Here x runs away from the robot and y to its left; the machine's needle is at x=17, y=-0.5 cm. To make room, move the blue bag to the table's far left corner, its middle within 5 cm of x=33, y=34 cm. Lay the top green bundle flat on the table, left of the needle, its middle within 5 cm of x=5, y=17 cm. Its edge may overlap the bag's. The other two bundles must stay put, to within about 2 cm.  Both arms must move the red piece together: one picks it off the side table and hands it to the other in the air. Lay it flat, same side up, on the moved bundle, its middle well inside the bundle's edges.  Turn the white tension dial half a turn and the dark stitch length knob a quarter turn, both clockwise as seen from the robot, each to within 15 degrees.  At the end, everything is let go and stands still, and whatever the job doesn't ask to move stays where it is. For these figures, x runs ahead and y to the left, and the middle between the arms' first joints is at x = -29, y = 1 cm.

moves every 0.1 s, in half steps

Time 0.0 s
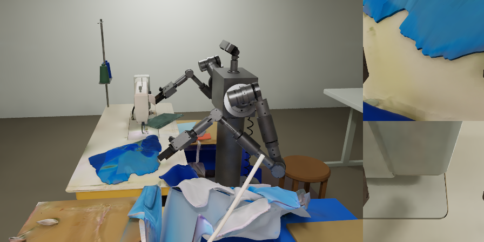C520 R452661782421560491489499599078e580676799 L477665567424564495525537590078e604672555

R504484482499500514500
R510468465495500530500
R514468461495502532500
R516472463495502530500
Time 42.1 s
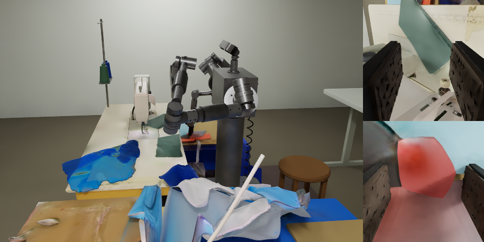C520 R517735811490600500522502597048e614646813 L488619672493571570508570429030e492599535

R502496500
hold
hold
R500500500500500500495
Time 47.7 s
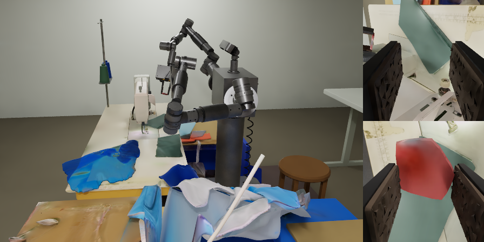C520 R474633720484587452401487508034e501551844 L488619672493571570508570429030e492599535

R553506327467466484500e380526417
R558498347467472484500e399540427
R553492377471480485500e420546441
R542490412477486488500e444540458
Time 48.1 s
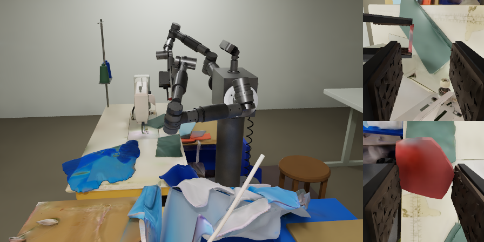C520 R485632689504574433400497491034e481557830 L488619672493571570508570429030e492599535

R525492450487492493500e468526477
R510498483e487510491
hold
hold
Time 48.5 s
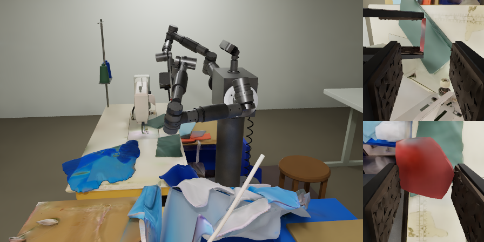C520 R488631685507571430401499489034e478560827 L488619672493571570508570429030e491599536

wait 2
L496516520e490504515
L496548558e475512544
L501556564500500502500e473514549
L505528531e487506525
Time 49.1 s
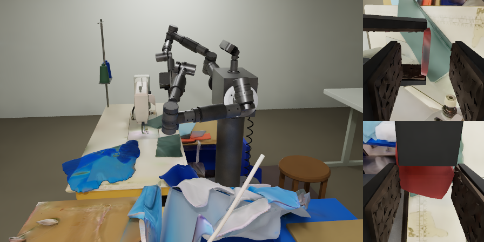C520 R488631685507571430401499489034e478560827 L488628682493571570508570429030e488601542

L501506506
hold
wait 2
L500498500500500500495
L500500500500500500495
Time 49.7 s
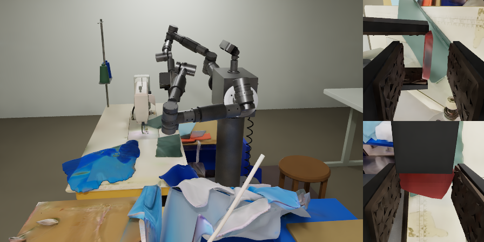C520 R488631685507571430401499489034e478560827 L488628682493571570507570429027e488601543

L500500500500500500492
L500500500500500500492
L500500500500500500492
L500500500500500500492
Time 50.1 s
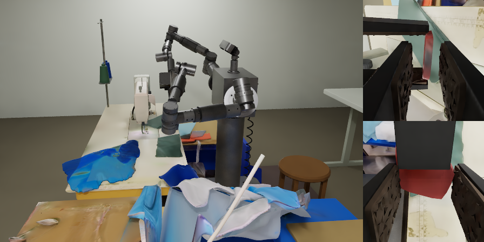C520 R488631685507571430401499489034e478560827 L488628682493571570507570429015e488601543

L500500500500500500493
L500500500500500500494
L500500500500500500495
L500500500500500500495
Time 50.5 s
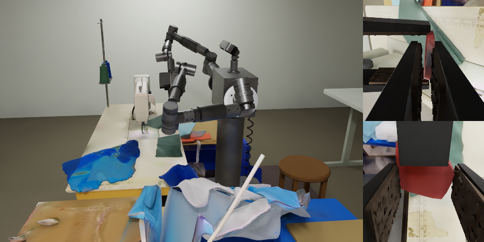C520 R488631685507571430401499489034e478560827 L488628682493571570507570429004e488601543

hold
hold
hold
hold
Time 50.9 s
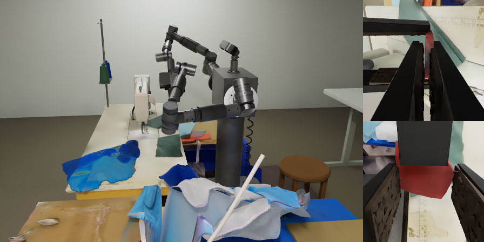C520 R488631685507571430401499489034e478560827 L488628682492571570506570429003e488601543

L500500500500500500506
hold
hold
hold
R500500500500500500514
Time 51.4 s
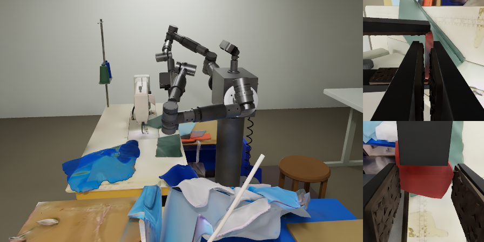C520 R488631685507571430401499489039e478560827 L488628682492571570507570429003e488601543

R500500500500500500514
hold
hold
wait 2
R499486514
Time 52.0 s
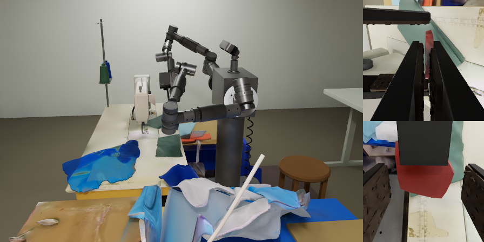C520 R487630685507571430401499489047e478560828 L488628682492571570507570429003e488601543

R497472528
R494464538500500500495
R494460542500502500495
R495476524500502498494
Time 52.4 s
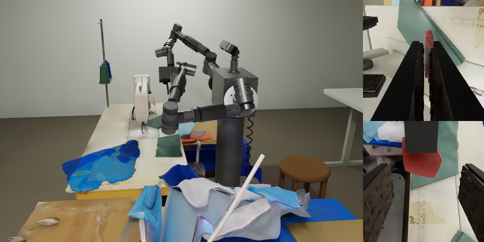C520 R486623692507571429401499489042e485558835 L488628682492571570507570429003e488601543

R498494504500500500494
hold
hold
hold
L497506494e505506492
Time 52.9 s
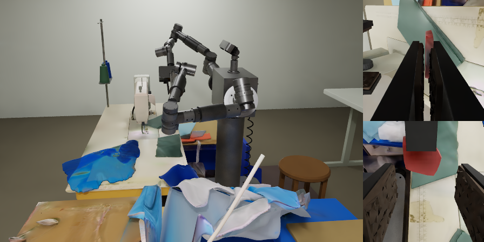C520 R486623692507571430401499489038e485558836 L488628682492571570507570429003e488602541

L488522481502500498500e517520474
L478542461504500496500e534536447
L472562443504502496500e554546427
L472580425504500496500e572550413
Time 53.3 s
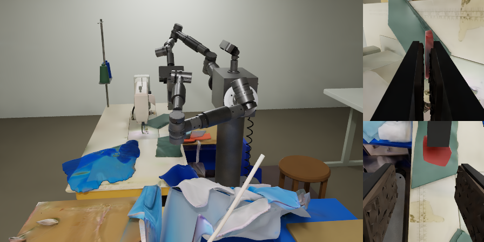C520 R486623692507571430401499489038e485558836 L483638673494569572506572431003e497608530

L477592413506498497500e590548407
L484602404504498496500e602540408
L492602401e607528417
L504598402500496498500e608514425
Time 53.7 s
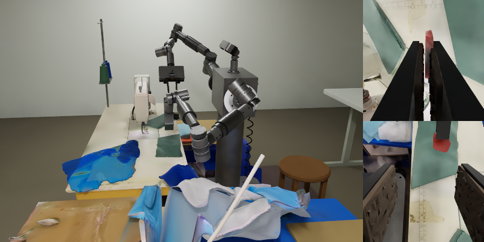C520 R486623692507571430401499489038e485558836 L481658653495567574506574433003e517616513

L514590407500494500500e603500437
L519578420e588492451
L516558439498498500500e564490469
L512536463e538494482
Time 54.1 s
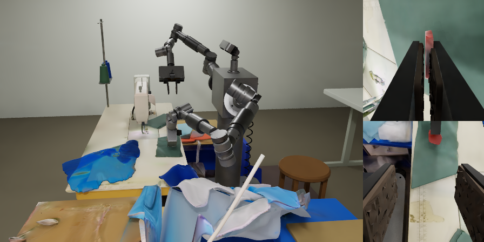C520 R486623692507571430401499489038e485558836 L484672638493567574507574433003e533615503

L503512486e513498493
hold
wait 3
L500502500
L502506500
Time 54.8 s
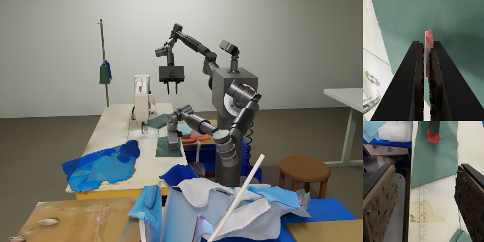C520 R486623692507571430401499489038e485558836 L485673637493567574507574433003e535615502

L500508500
L500508500
L500508502
L500508502
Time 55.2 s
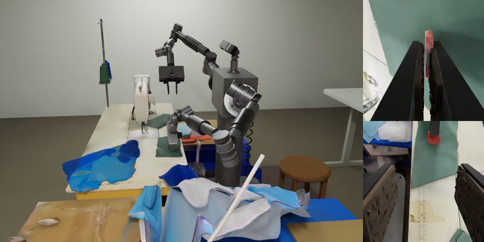C520 R486623692507571430401499489038e485558836 L485675637493567574507574433003e535615503

L500508500
L500508500
L502508500
L500500500
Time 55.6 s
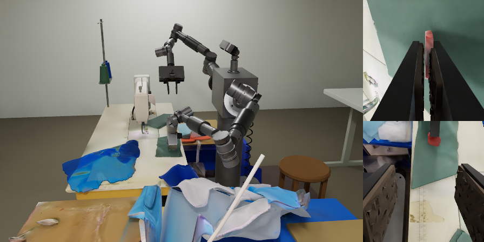C520 R486623692507571430401499489038e485558836 L484675638493567574506575434003e535616503

L500500500
hold
hold
L500502500500500500520
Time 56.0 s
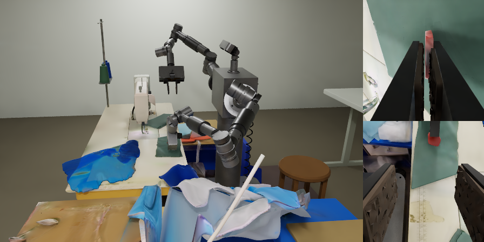C520 R486623692507571430401499489038e485558836 L484676638493567574507574433009e535616503

L500502500500500500520
L502500500500500500506
hold
hold
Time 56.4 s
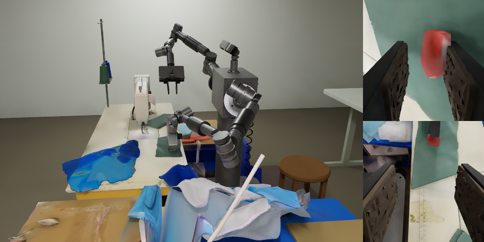C520 R486623692507571430401499489038e485558836 L484676638493567574507574433022e536615502

hold
L503478472
L506456444
L505448436
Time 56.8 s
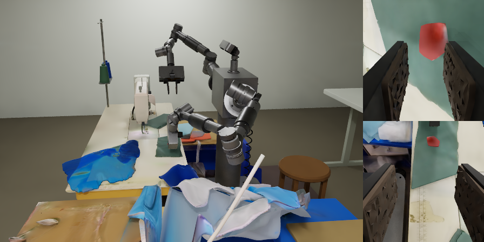C520 R486623692507571430401499489038e485558836 L485670630493567574506574433022e541610499

L505446438
L507448438
L507448438
L504470464
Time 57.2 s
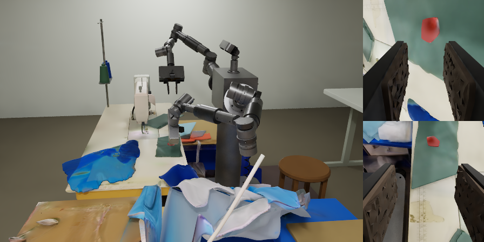C520 R486623692507571430401499489038e485558836 L487659618493567574506574433022e552600495

L501494490
hold
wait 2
R506508501502496502500e494500495
R516526498509484511500e480498476
